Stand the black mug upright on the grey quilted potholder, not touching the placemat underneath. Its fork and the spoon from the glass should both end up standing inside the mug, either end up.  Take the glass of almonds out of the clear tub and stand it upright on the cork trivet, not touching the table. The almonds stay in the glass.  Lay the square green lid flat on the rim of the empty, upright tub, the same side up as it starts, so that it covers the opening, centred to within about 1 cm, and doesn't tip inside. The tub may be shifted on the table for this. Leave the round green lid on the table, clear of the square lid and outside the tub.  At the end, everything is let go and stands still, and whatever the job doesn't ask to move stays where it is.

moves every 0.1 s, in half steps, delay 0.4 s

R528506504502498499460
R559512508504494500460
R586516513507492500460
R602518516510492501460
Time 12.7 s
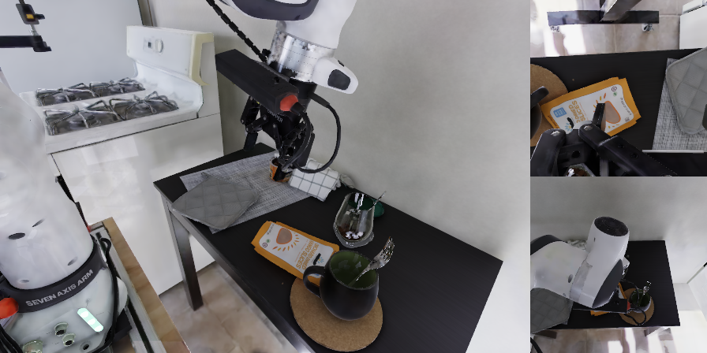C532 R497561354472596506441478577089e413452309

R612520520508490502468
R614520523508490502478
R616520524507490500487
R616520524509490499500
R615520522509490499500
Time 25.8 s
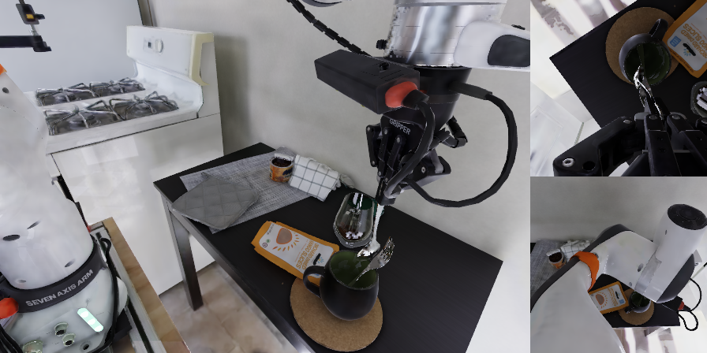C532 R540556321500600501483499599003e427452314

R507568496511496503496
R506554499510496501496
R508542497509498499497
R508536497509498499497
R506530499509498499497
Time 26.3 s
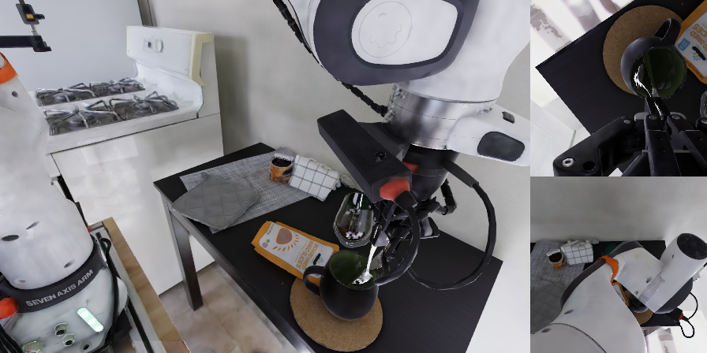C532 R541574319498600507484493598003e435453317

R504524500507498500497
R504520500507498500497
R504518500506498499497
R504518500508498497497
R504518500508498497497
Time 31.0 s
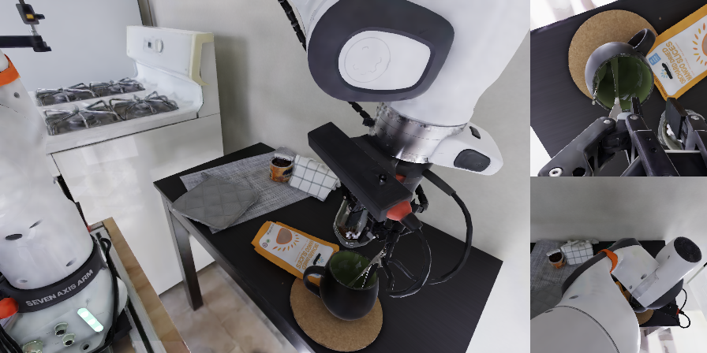C532 R536576330492598517461481590030e436454319

R500522514502492499500
R502518511502494499500
R503512508
R504508507
R506506506
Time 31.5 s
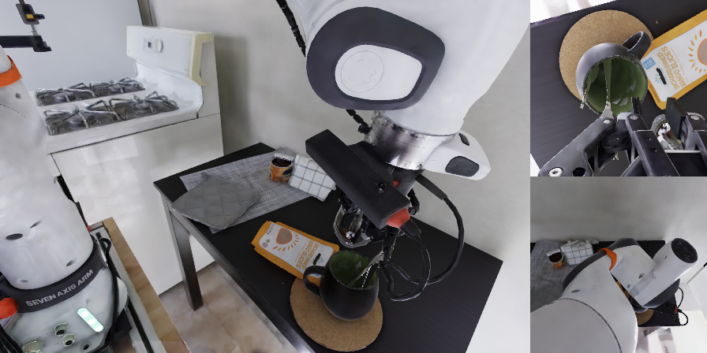C532 R535579331490598518456480587030e438454320

R506506506
R506506506
R503506505
R501504502
hold
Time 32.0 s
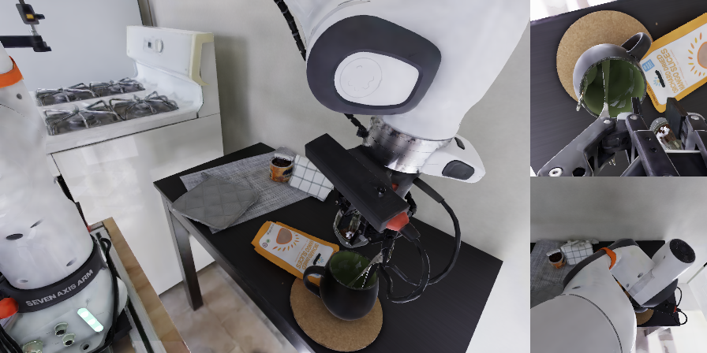C532 R535580332489598518455479587030e439454321

hold
hold
hold
hold
hold
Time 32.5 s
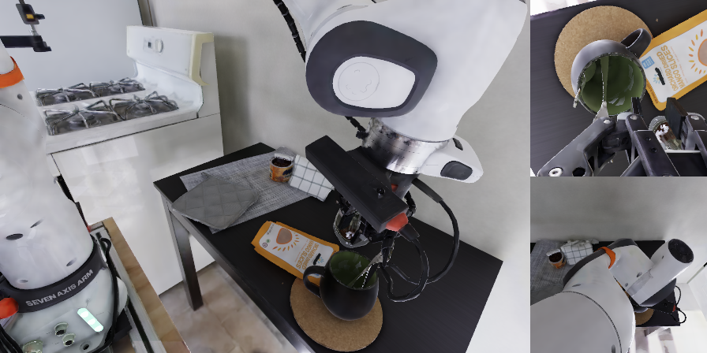C532 R536581333490598518454479586030e439454321

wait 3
R498528508
R495556515
R494576518
R496570512
R498564508
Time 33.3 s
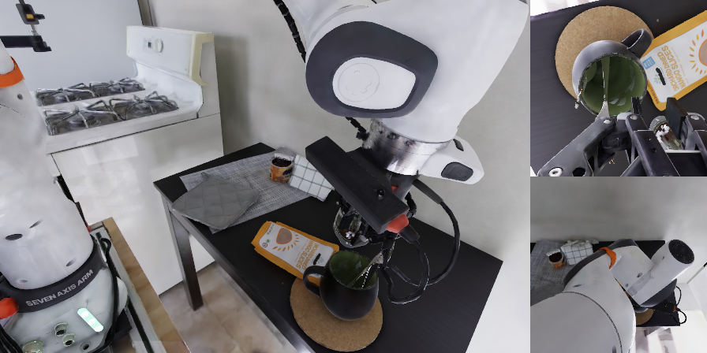C532 R536581333490598518454479586030e440455322

R500554507
R501548506
R501540506
R503534505
R502528503
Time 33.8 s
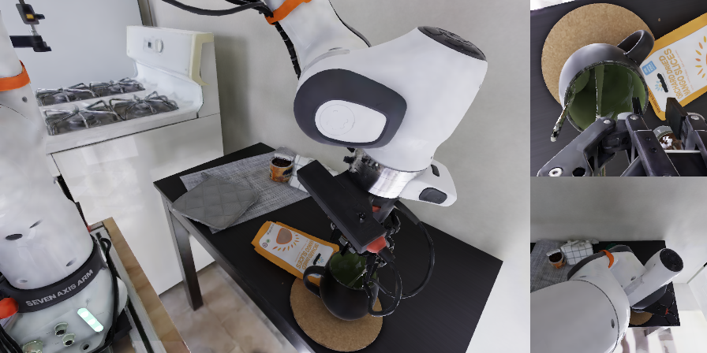C532 R534593336490598519454479586030e445457326

R504524502
R504524502
R504522502
R501522502
R503518501
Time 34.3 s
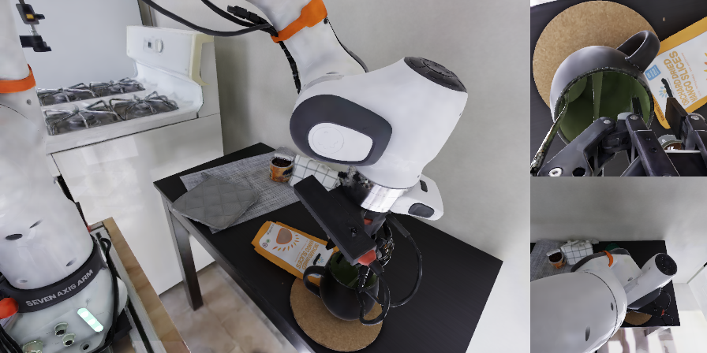C532 R533599337490598519454479586030e449458329

R503512501
R504506500
R504504500
R504502500
R504502500
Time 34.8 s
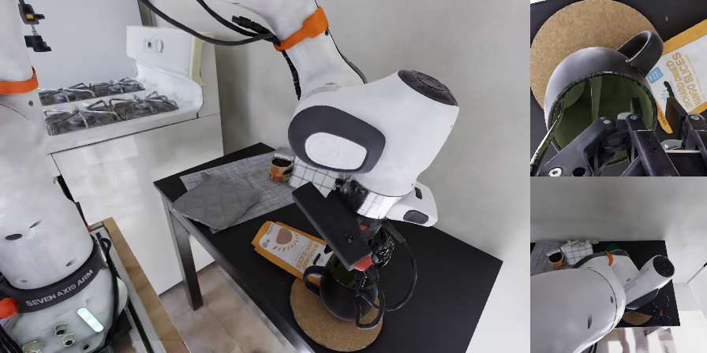C532 R533602338490598518454479586030e451459330

R503502498
R503502498
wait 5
R503498501500500500470
R503500501500500500470
R503500501500500500472
R500500500500500500482
R500500500500500500492
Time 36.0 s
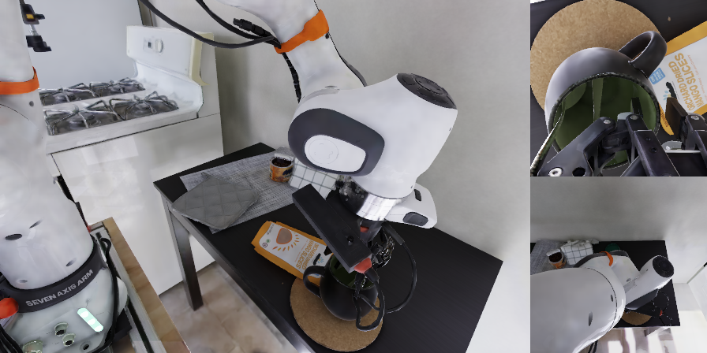C532 R533603337490598518454479586027e451460330

R500500500500500500493
R500500500500500500493
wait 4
R500480500
R500460500
R500420500
R498382501
R495388503
R490412504
R485444502
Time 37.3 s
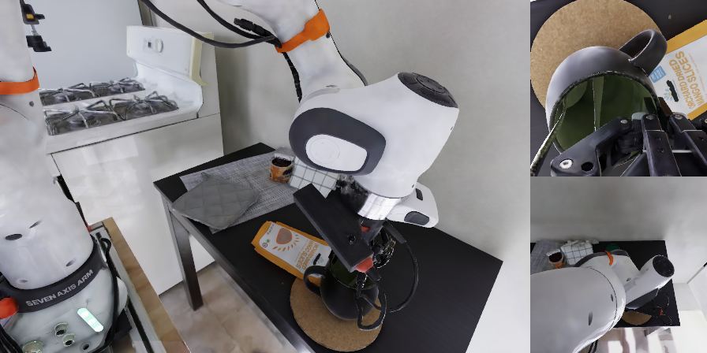C532 R534601337490598518454480586007e450459329

R482470502
R481480500
R481482500
R485482502
R489484502
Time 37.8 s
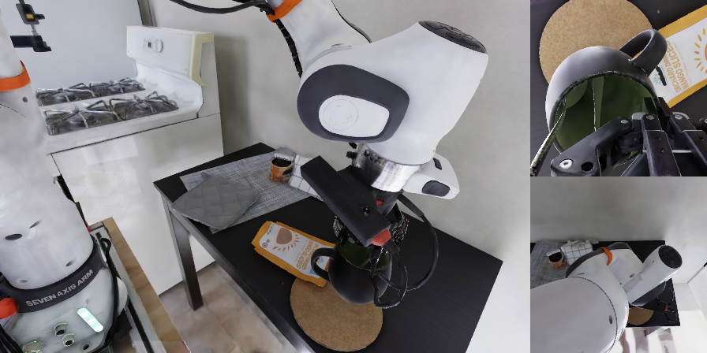C532 R536590337491598519453479586007e444456325

R492488503
R496494500
hold
hold
R503504501
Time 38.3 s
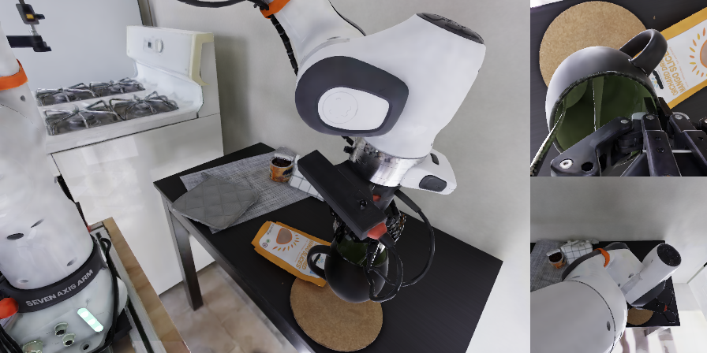C532 R534588337490598518454479587007e442455324

R504502500
R504502500
R504502500
R504502500
R504502500
R504502500
R504502500
R485496521
R465488543
R447480562
R431476574
R425472575
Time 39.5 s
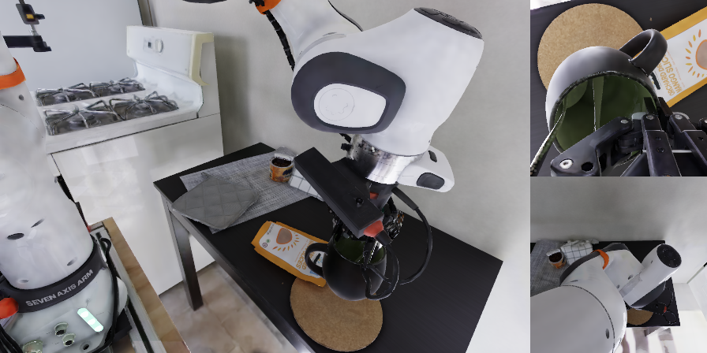C532 R533587338490598518454479587007e440455323

R423472574505500497493
R422478572504502495493
R424484571504502495493
R424490571504502495493
R424494571504502495493
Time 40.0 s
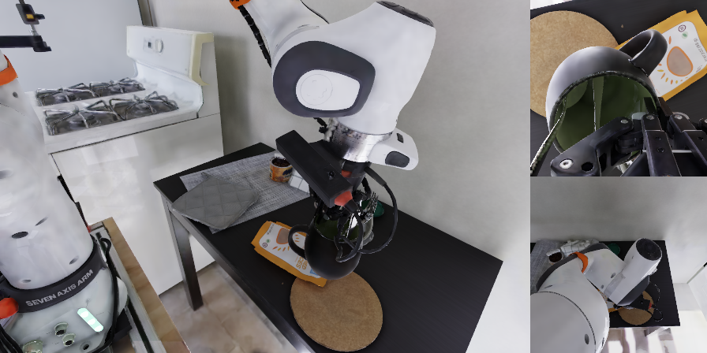C532 R523585350488598517454480586007e435453321

R426496570504502495493
R426496570503500493493
R426496570503500493493
R426496570
R427498569
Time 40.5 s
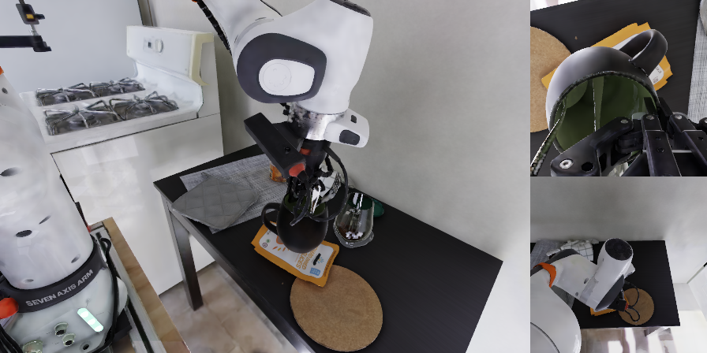C532 R511584364488598517454479586007e427452318

R427498569
R427498569
R429498571503504498493
R430498572506504499493
R428498573506504499493
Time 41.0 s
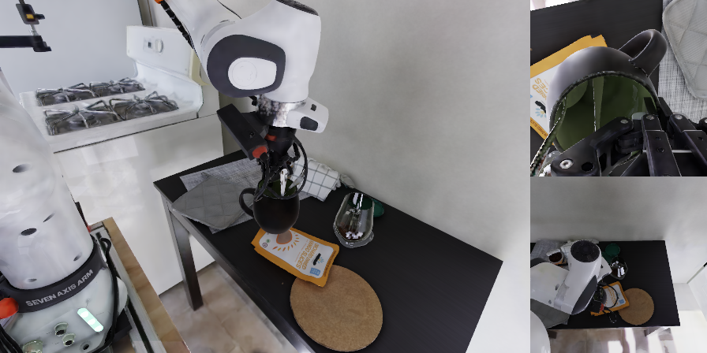C532 R498584378489598516453480586007e422451317

R428498573506504499493
R428498573506504499493
R430500572506504499493
R429500571506504499493
R430502570504504500493
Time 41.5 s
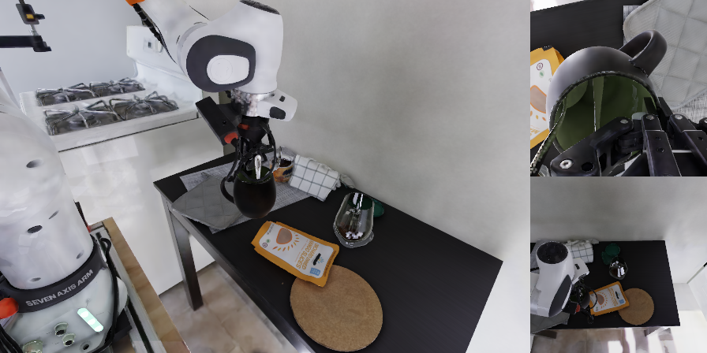C532 R485585391490598516453481586007e420451318

R430504570504504500493
R431506571
R435516574
R438526574
R441534575
